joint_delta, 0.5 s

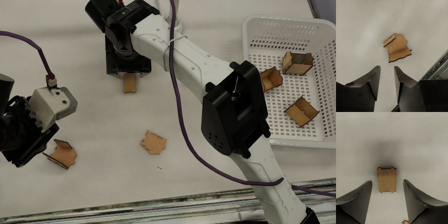R joints 42 146 133 -63 13 37, 401 35 32, 32 0 -95, 5 -100 1, 53. L joints -23 57 44 -50 11 26, 191 207 120, 34 -36 -87, -77 -64 -4, 22. Camera 21 5 719, 37 -9 -93, -2 -100 9

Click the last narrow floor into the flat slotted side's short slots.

R500489493508497499501 L478408426554536740501
